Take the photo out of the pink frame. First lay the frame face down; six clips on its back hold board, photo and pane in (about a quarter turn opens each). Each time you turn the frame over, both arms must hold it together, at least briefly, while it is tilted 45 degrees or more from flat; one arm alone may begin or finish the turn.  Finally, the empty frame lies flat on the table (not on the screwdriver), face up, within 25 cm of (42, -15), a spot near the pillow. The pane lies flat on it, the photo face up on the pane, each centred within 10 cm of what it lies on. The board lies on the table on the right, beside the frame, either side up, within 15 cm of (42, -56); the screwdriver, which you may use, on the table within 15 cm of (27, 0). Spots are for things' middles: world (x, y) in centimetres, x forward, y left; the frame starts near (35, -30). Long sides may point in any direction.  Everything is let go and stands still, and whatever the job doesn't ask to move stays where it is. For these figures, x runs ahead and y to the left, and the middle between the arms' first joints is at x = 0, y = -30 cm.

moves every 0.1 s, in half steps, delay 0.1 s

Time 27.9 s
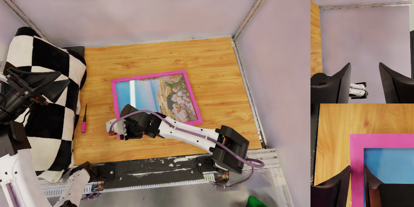C572 R463687275432571481480506598021 L431600306560502580503400500044

R485332510500502554490
R485344510501500552490
R479358510501500546490
R477368510501500544490
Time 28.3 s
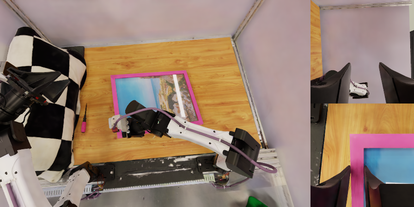C572 R465679276425564482481506598021 L431600306560502580503400500044

R483358506501500548490
R492332503500500558490
R492334503500500556490
R486350503501500550490
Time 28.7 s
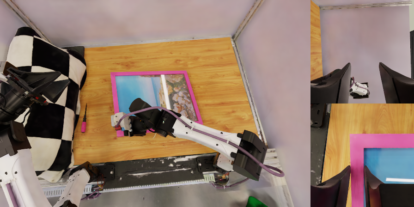C572 R466672276420557482482506598021 L431600306560502580503400500044

R482364500501498544490
R490356501501498548490
R500332500500500558490
R498334496500498556490
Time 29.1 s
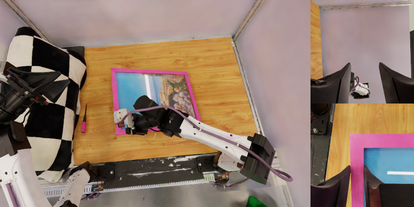C572 R467667277416552483484506599021 L431600306560502580503400500044

R494348497501498550490
R490362495503496547490
R498356496503498551490
R509332495502500561490
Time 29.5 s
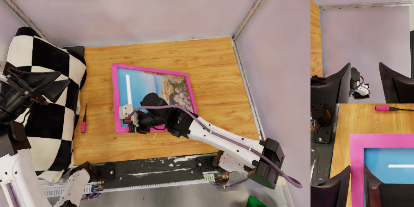C572 R468660277411544485486506599021 L431600306560502580503400500044

R507332491502498559490
R501344494505496553490
R497364494505494545490
R505358494507498551490
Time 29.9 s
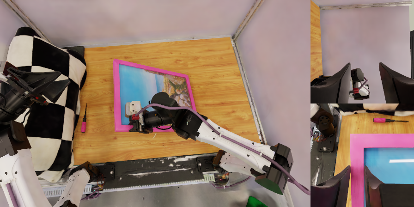C572 R470652278407533487489508599021 L431600306560502580503400500044

R517336492506500561490
R517338490508500559490
R511344489509498553490
R515342492508500555490
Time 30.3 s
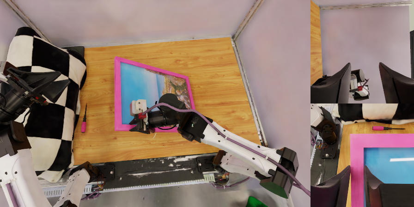C572 R472646278403523489491509599021 L431600306560502580503400500044

R523338492510504559490
R523346490512502556490
R519352488513500552490
R521352492512502554490 L527510509499502492500
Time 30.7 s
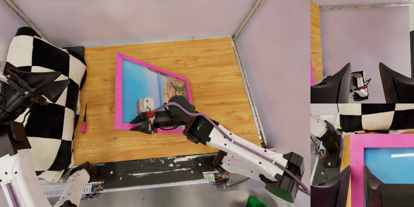C572 R473640277401513492493510599021 L431600306560502580503400500044

R529350495514506558490 L554518518499506486500
R527356495514506554490 L551518515499506488500
R527356495515506550490 L535506512503502490500
R529358495515508552490 L535496514509498489500
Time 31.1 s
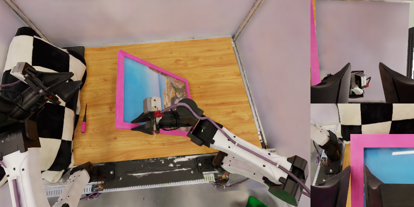C572 R475636277400504494495510599021 L438604308564502576496400506044

R535362496516512556490 L556506520510500485500
R537366496516512556490 L559508516508502485500
R539364496516514558490 L560504520510502483500
R540366498514516558490 L558498524512498481500
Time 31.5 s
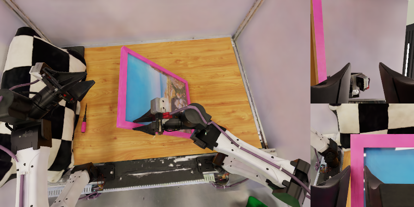C572 R478632277400495498498508600021 L447608310567498574490401507044

R537374496514514554490 L548498521512498483500
R539378496512514554490 L554502524510500483500
R537382496511514551490 L545500527510496483500
R537386494511514549490 L547502527510496481500
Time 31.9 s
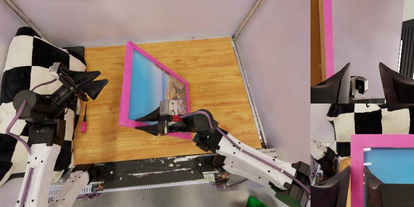C572 R480630277401484503503505600021 L456611313569492572482402506044

R533390493510512543490 L534498518510498485500
R529392493508508539490 L524494517511496487500
R525396495508506537490 L519488514513496489500
R525400493506504535490 L523490510511496489500
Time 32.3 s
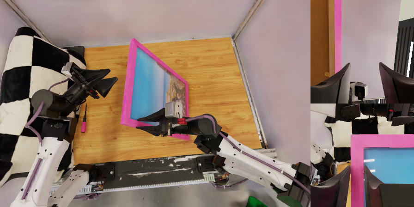C572 R481629277402480506506504600021 L462613316569488572477403506044

R525400493509504533490 L523496506509498491500
R523402490507504531490 L517496506507498491500
R523406490509504531490 L514494505509498491500
R517418492509502527490 L515494506509498491500
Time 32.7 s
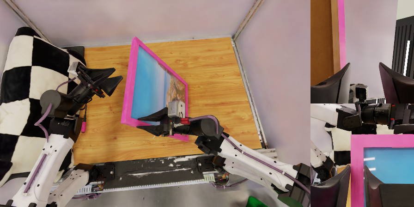C572 R483625277404475508507506600021 L466613317569485571473404506044

R511434495512500521490 L515496506507498493500
R505450494514500516490 L514496503507498493500
R503458494515498512490 L508494503507498495500
R503466494515500508490 L502492500506498497500
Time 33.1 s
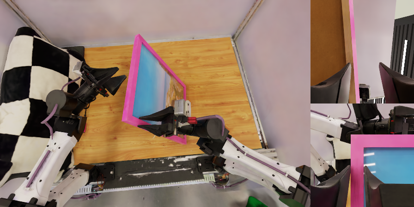C572 R484620277405469510508508599021 L468614318569483570471404506044

R502472496515500506490 L500494500506498497500
R502480496516500504490 L500492498506498497500
R500488498514500503490 L500492498506498497500
R500494498512500501490 L500494498506498499500
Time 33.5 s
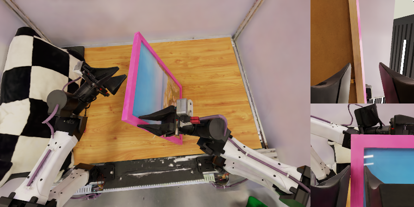C572 R484617277406466509507507600021 L468614318569482571470405505044

R500498500510502499490
R500502500508500499490
hold
hold
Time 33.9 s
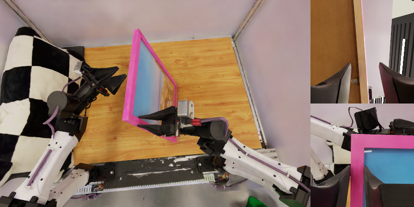C572 R484616276406466507507502600021 L468613318568480571470405503044

hold
R500502504
R500502504
R500502504
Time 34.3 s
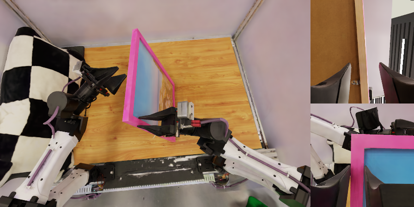C572 R484616276406466506506501600021 L468613318568480571470405503044

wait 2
L516502498499498494500
L533502493499494488500
L541500492499492486500
L535492496499490486500
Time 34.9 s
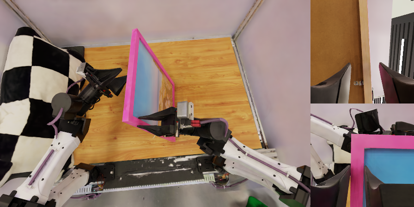C572 R484616276406466506506501600021 L474615316568480570467406505044

L512484505503488488500
L505480509503490492500
L505484509503492494500
L508486505502496496500
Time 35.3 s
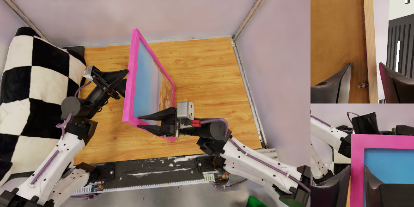C572 R484616276406466507507501600021 L476614316564477573464407503044

L510482501
L514478499
R500504500 L514476497
R498504500 L519474496
